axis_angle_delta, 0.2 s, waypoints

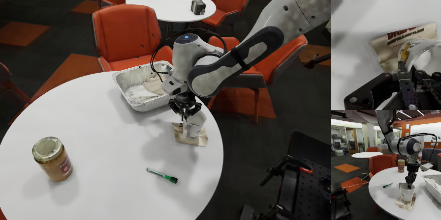R 605 -84 98, -13 -3 -99, -95 -28 13, 9. Camera 424 477 729, 30 -63 -72, -86 -51 8

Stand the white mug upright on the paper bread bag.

position: 0.2 -0.2 -1.2; rotation: -0.41 -0.69 -0.60 0.8; gripper: 0.0
